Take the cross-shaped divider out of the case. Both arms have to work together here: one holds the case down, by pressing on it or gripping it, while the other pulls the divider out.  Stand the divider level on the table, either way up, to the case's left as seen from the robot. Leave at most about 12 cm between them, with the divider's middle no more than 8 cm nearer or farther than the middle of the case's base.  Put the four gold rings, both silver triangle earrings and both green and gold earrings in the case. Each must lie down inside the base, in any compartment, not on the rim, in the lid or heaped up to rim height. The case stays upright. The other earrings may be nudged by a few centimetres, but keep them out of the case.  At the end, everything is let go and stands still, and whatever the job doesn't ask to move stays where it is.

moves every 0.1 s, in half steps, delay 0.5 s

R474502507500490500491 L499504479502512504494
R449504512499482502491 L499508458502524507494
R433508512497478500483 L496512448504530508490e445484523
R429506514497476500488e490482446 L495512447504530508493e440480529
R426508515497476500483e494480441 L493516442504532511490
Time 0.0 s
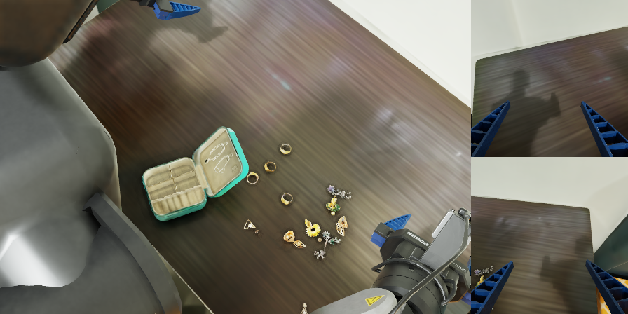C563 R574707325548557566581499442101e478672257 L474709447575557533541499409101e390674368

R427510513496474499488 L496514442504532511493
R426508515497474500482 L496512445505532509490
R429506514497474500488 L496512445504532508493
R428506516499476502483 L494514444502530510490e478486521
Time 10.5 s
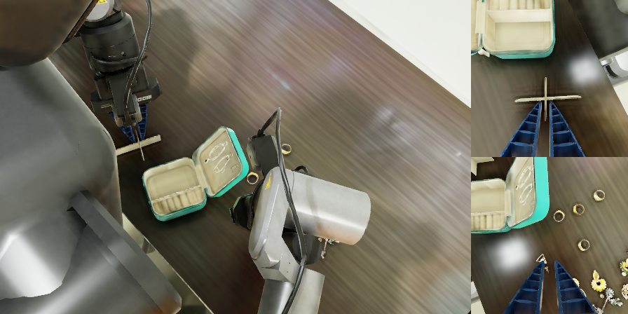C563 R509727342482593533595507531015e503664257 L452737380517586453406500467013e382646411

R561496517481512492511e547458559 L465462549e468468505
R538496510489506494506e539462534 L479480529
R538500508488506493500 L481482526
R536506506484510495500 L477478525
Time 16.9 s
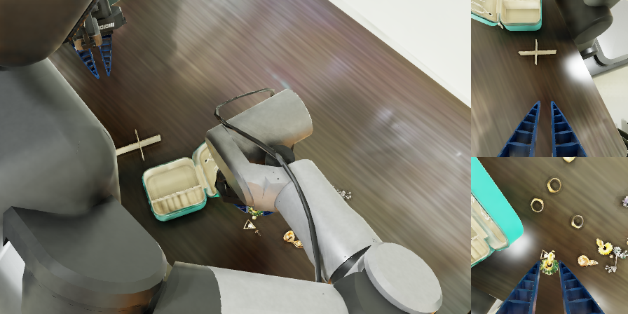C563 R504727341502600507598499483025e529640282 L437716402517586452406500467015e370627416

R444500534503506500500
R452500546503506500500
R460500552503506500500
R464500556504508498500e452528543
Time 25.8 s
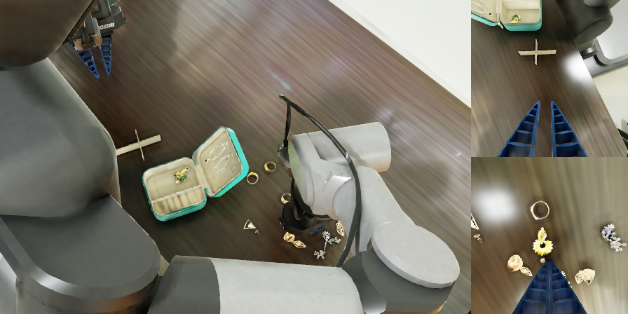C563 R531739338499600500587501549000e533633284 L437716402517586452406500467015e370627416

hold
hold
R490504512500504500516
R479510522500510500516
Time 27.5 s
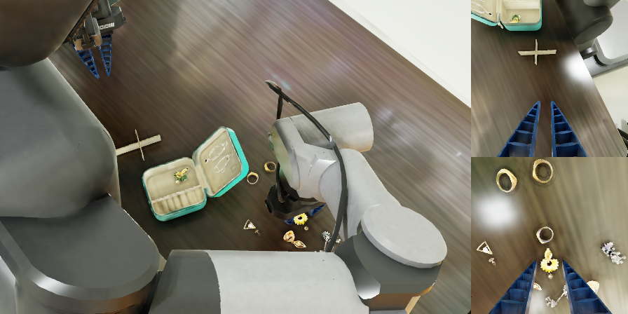C563 R525739343499600500591501542035e532634289 L437716402517586452406500467015e370627416

R500500500500500500490
R500500500500500500495
R500500500500500500495
R500488500500500500495
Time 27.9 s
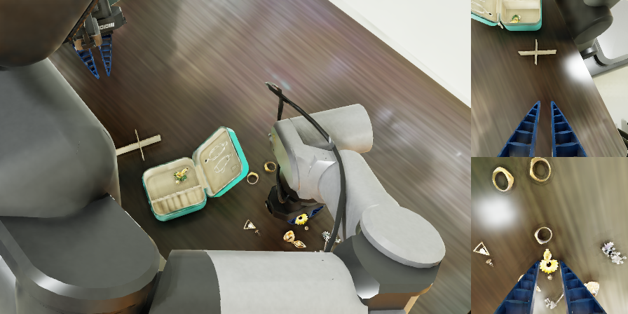C563 R526739343500600500591500541027e531635289 L437716402517586452406500467015e370627416

R500476500500500500505
R502452504
R502434504
R503454505e510484488
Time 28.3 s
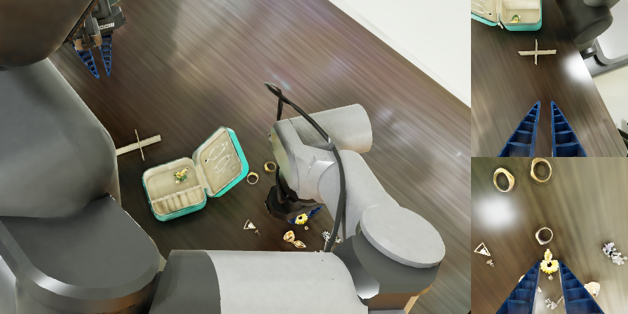C563 R526739343500600500591500541025e531634289 L437716402517586452406500467015e370627416

R503484505e501500493
hold
hold
hold
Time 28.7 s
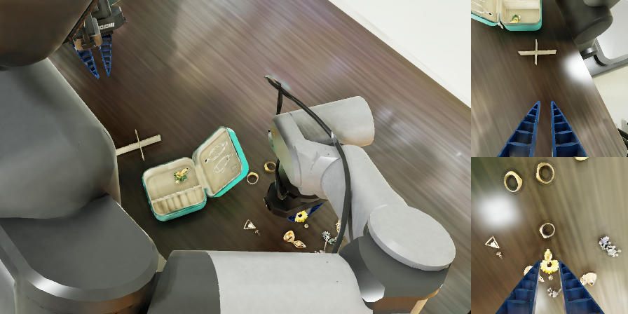C563 R525733343500600499591501541025e533632288 L437716402517586452406500467015e370627416

hold
hold
hold
R475498493502494501500
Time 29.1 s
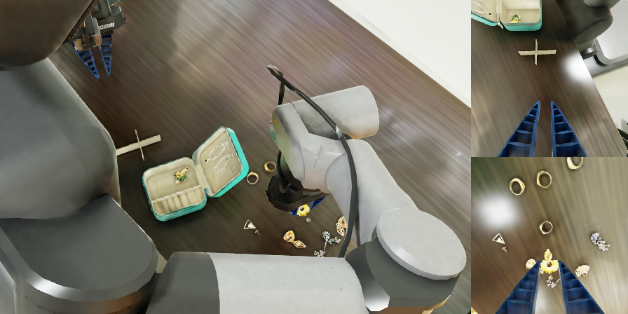C563 R525729343500600500591500541025e534630286 L437716402517586452406500467015e370627416

R450498485503488503500
R434498477502484504500
R433496474500482503500
R432496476500482503500
R432496476503482503500
R430496479503482503500
R427496482502482504500
R426496496502482504500
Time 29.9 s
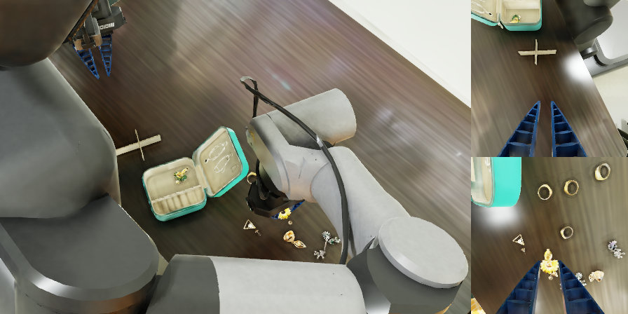C563 R516728341498600502587501549025e534631284 L437716402517586452406500467015e370627416

R426498502502480504500
R429498514503480505500
R433498522502480504500
R437498533503480503500
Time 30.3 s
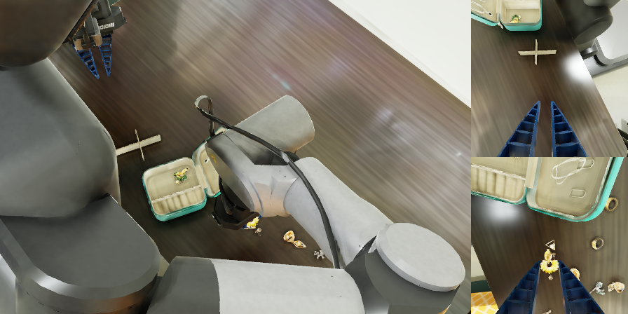C563 R502727337497600503580501560025e533632284 L437716402517586452406500467015e370627416

R442500540503482503500e478500562
R448500545503482503500e477496564
R454500550503482503500
R451500550503484503500
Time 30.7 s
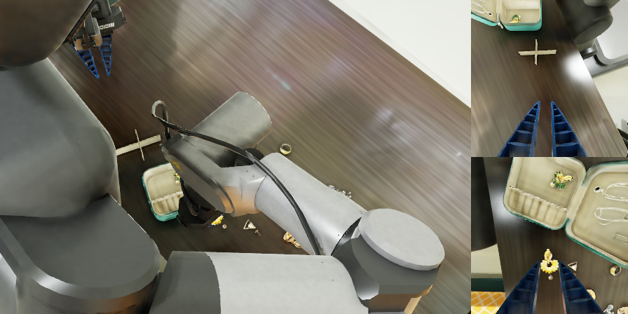C563 R487727339493600504571502571025e531635289 L437716402517586452406500467015e370627416

R451500550503484503500
R469500532502490501500
R480510525502494501500
R477520525502492501500e479500529
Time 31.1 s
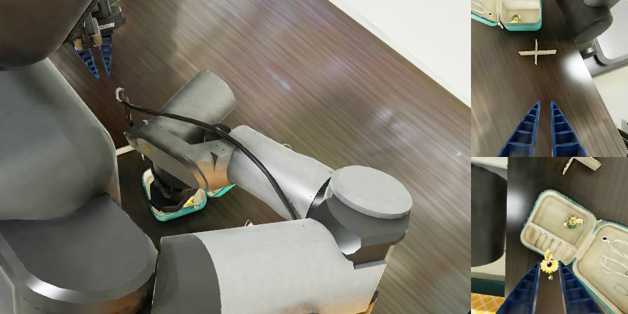C563 R475726347490599506560501580025e526637301 L437716402517586452406500467015e370627416

R475520521502494501500e479500529
R492522509
R500524503
R501524498
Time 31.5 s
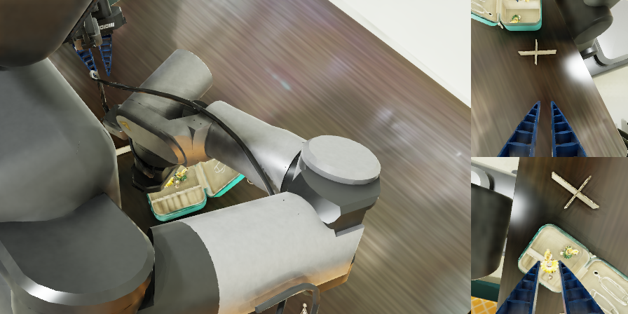C563 R467727355488599506552501585025e520638309 L437716402517586452406500467015e370627416

R500520497
R500516497
R501514498
R501514498
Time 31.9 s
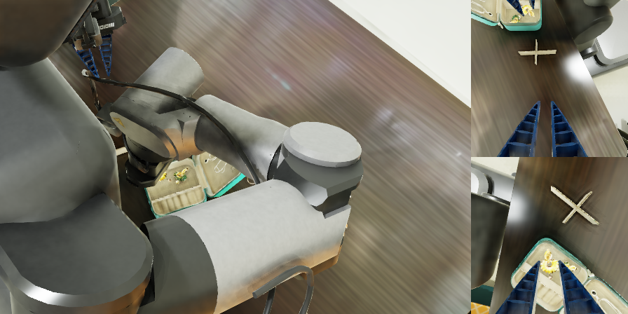C563 R464730359487599507549500587025e517638313 L437716402517586452406500467015e370627416

R501516498
R500512497
R500508497498500499514
R500504500498500499505
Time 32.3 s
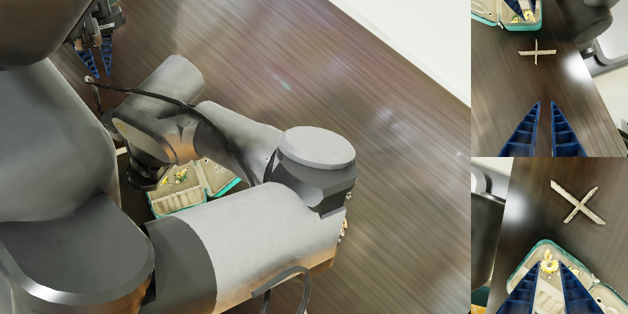C563 R464734359488599507550500587025e516640312 L437716402517586452406500467015e370627416

hold
hold
hold
hold
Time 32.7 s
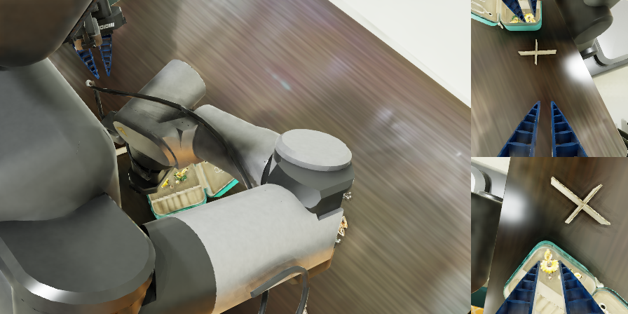C563 R464736359488599507550500587025e515641312 L437716402517586452406500467015e370627416

hold
hold
R501474498
R500448500
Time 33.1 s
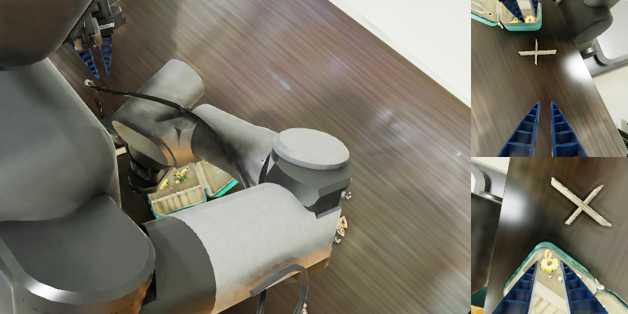C563 R464737359488599506549500587030e515641313 L437716402517586452406500467015e370627416

R512444492502504501500
R526454477500508500500
R542476462498514499500
R545490457498516499500
R549500450498518499500
R549500447498518499500
R549500447497516497500
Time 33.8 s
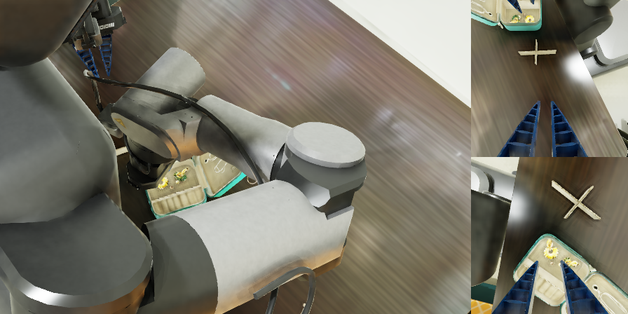C563 R466728356488599506551501586030e519637311 L437716402517586452406500467015e370627416

R549500450497516497500
R550500448498518499500
R550500448498518499500
R549500450497518497500
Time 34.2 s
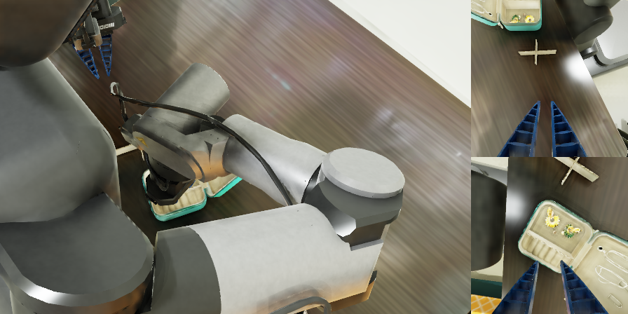C563 R476726347491599506561501579030e526634302 L437716402517586452406500467015e370627416

R549500450497520497500
R549500450497520500500
R549500450497518500500
R550500451497518497500
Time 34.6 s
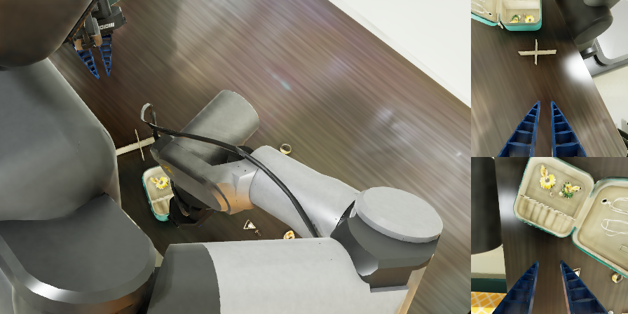C563 R487726337493600505570501571030e532632290 L437716402517586452406500467015e370627416

R550500451497518497500
R550500451498518499500e501484436
R550500448498518499500e499484435
R549500450498518499500
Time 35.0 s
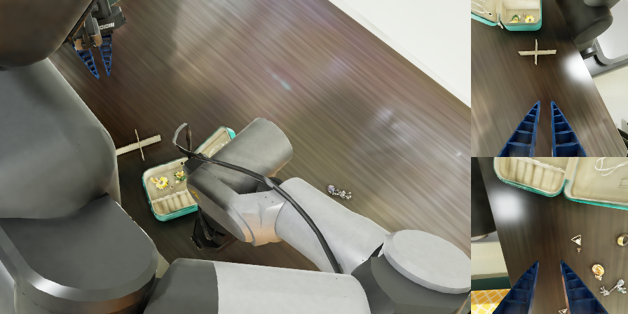C563 R497726327495600504580502561030e536628278 L437716402517586452406500467015e370627416

R548500451497518497500
R530498473498512499500
R526500477498510499500
R530502476500512500500
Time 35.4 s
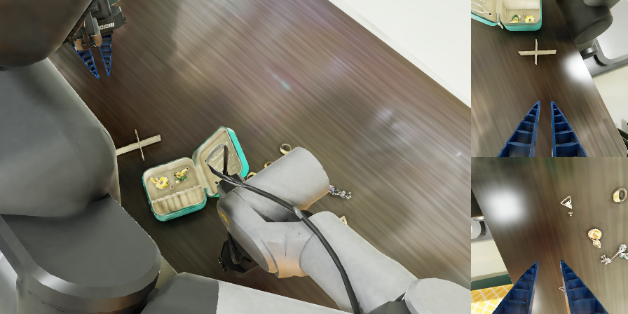C563 R507726318497600502586501551030e537624268 L437716402517586452406500466015e370627416

R533504473498512499500
R521502481498508499500
R512508489
R510514490500504500500
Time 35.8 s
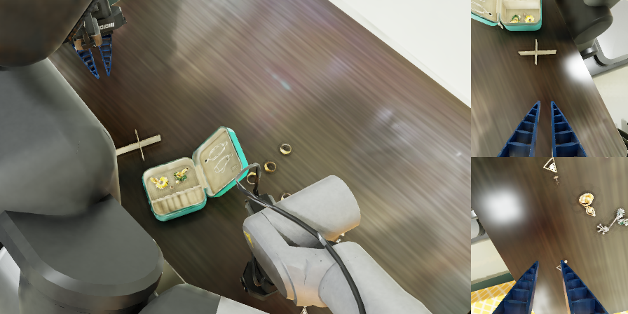C563 R516726309499600501591501541030e536619258 L437716402517586452406500466015e370627416

R510516490
R509514492
R505510494
R505510494500502500500
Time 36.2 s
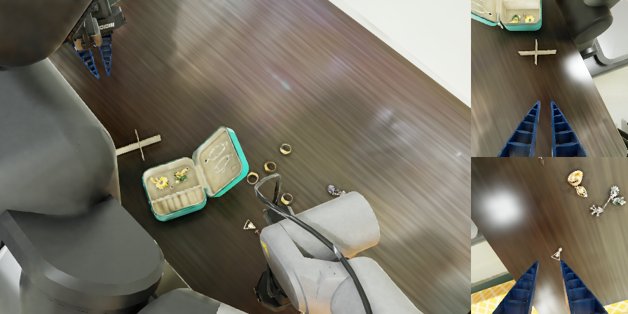C563 R521727304499600500594501535030e536617255 L437716402517586452406500466015e370627416

R505510494
R505510494
R503508497e496510492
R501504498e495508493
